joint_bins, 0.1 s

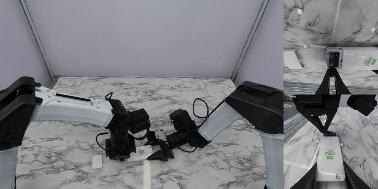R joints 44 119 45 30 -48 -35, 210 -27 13, -16 87 -47, 98 18 0, 54. L joints -62 115 80 -56 0 -73, 169 75 34, 0 1 -100, 18 -98 -1, 9. Camera -166 2 638, 76 0 -65, 1 -100 1

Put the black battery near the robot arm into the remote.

128 128 128 128 128 128 36 128 128 128 128 128 128 7
